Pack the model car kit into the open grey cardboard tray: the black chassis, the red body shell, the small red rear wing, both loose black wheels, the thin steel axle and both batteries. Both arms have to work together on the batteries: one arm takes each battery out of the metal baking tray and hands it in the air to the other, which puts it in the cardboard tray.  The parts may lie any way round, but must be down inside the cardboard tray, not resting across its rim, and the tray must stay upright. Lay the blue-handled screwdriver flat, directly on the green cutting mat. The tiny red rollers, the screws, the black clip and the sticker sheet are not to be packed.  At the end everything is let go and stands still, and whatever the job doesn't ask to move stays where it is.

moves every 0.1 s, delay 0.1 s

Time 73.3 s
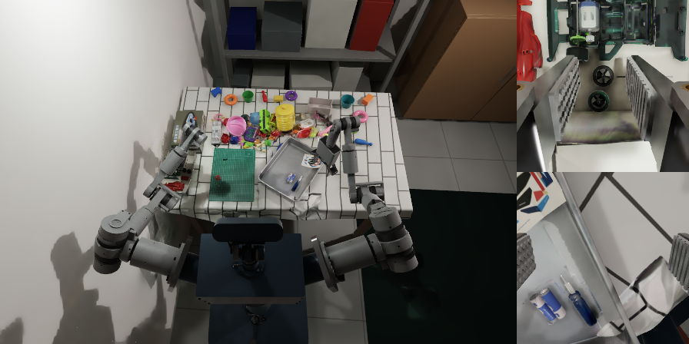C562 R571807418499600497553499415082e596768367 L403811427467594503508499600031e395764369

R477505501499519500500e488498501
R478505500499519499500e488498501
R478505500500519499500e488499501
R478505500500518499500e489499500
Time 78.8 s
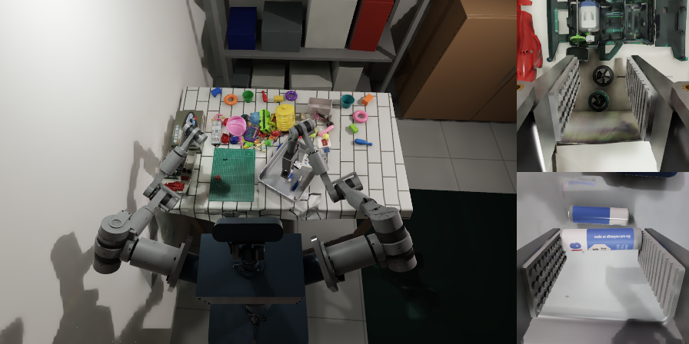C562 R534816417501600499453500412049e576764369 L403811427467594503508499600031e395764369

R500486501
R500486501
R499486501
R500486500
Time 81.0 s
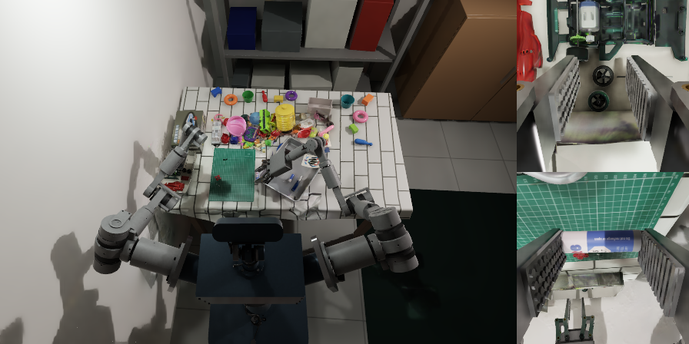C562 R494803407429570496500494400049e590776357 L403811427467594503508499600031e395764369

R485474495503499520500e513512482
R491477497502501516500e511509485
R495482499501502512500e509507488
R499490500501501507500e505504493
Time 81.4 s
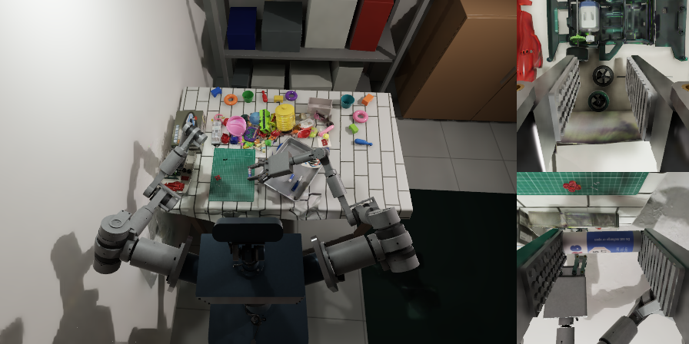C562 R487792405412547498501499400049e595781350 L403811427467594503508499600031e395764369

R500497500e502502497
hold
hold
hold
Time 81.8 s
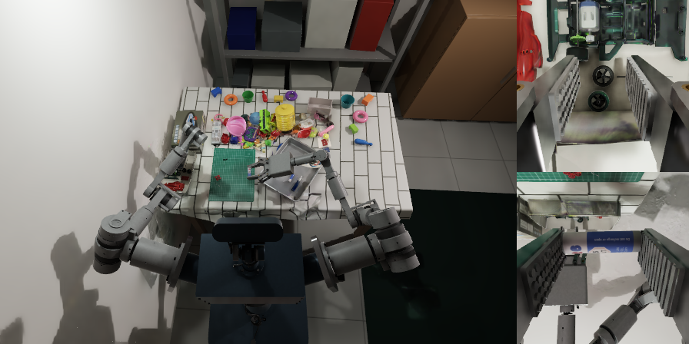C562 R487790405410543499501499400049e597782348 L403811427467594503508499600031e396764369

hold
L505500500500502499500e501500500
L518499500499508496500e504500500
L535497499497516492500e509500501
L550493498496522488500e514499501
L561489495497527485500e517499501
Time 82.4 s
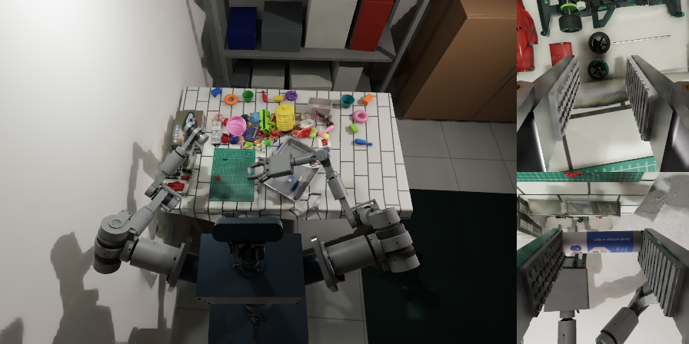C562 R487790405410543499501499400049e597782348 L413810427476597505525501597031e398764369

L570484492498532484500e519499500
L575480487499535483500e521498500
L576475483501536483500e522498500
L574471479503537483500e522498499
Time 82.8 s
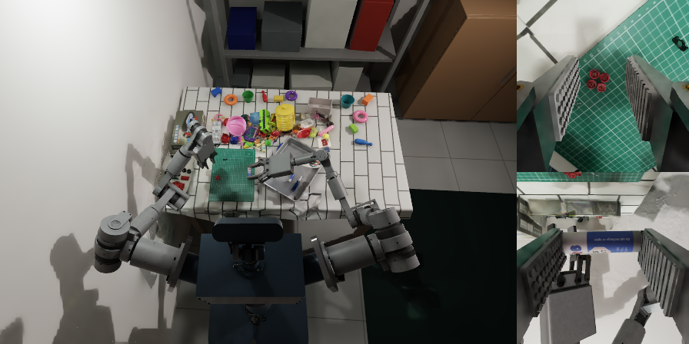C562 R487790405410543499501499400049e597782348 L444802422505600507569492572031e406763369

L569468476505536483500e521497499
L561467474505533485500e519497499
L552469475506530487500e518496499
L541473478506524488500e515498498
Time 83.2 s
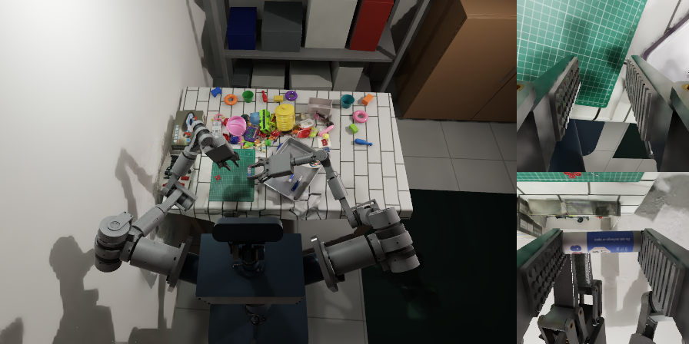C562 R487790405410543499501499400049e597782348 L473789412531595504592469524031e415762369

L529480482504517492500e511499498
L516488489503510496500e506498499
L506496496501504498500e502500500
hold
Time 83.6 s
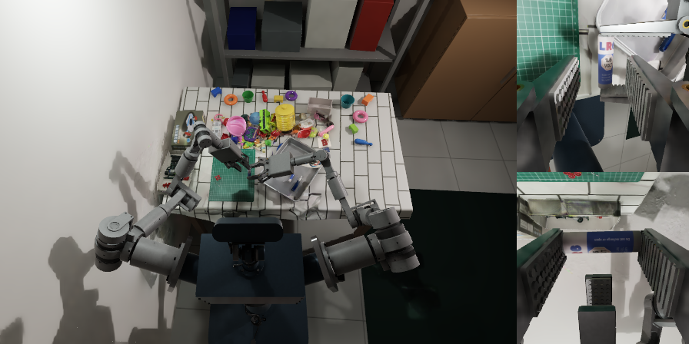C562 R487790405410543499501499400049e597782348 L484781406542591501591458501031e419761368

hold
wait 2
L503505499
L505510499
L505512499e486502502
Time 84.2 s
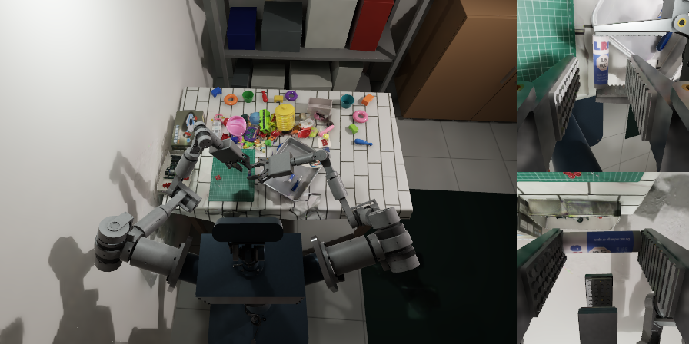C562 R487790405410543499501499400049e597782348 L485782406543590501590457501031e419762368

L505512498e481500505
L502512500
L503510499
L503509499e487499504
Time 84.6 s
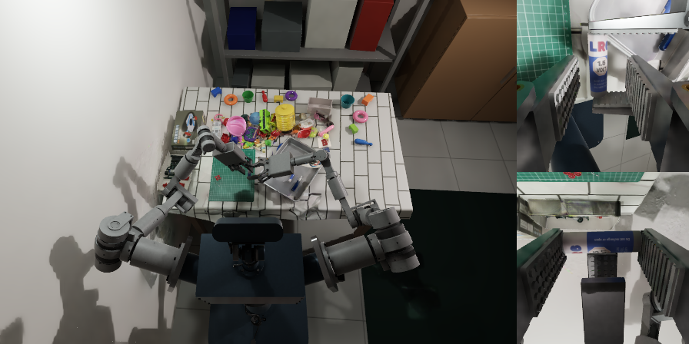C562 R487790405410543499501499400049e597782348 L487787405543590501590457500031e414762368

L503507499e483496507
L499507501
L501505500
L501503500500500500495
